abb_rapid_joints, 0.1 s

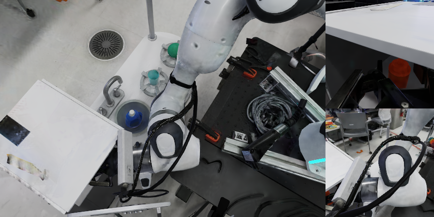R joints -13 71 45 -116 160 121 -40, 543 452 306, 76 62 -18, 63 -77 0, 53. Camera 283 408 1081, 20 -29 -94, -82 -57 0
MoveAbsJ [-13.3,70.8,44.8,-115.8,159.8,120.8,-39.7], vmax, fine, tool0;
g_MoveTo 53.5;

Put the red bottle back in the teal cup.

MoveAbsJ [-12.8,72.8,44.4,-114.2,159.0,119.8,-40.3], vmax, fine, tool0;
g_MoveTo 13.1;
